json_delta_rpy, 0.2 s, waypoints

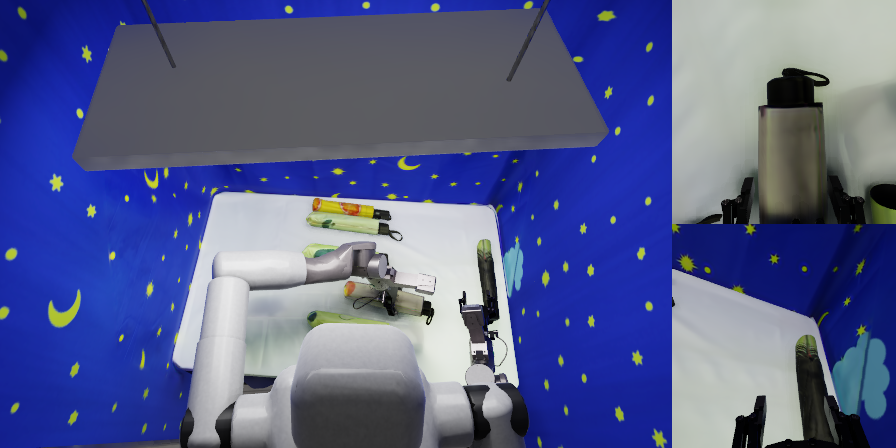R 299 -390 88, 93 -24 -29, -12 -92 38, 55. L 317 -173 28, -12 -39 -91, -95 30 0, 70. Camera -12 22 1142, 47 -2 -88, -6 -100 -1

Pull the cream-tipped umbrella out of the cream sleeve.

{"right": {"rotation": {"roll": -0.1, "pitch": -0.1, "yaw": 0.0}, "grip": 0.80}, "left": {"position": {"x": -1.1, "y": -0.2, "z": 0.2}, "rotation": {"roll": 0.0, "pitch": 0.2, "yaw": -0.1}, "grip": 0.95}}
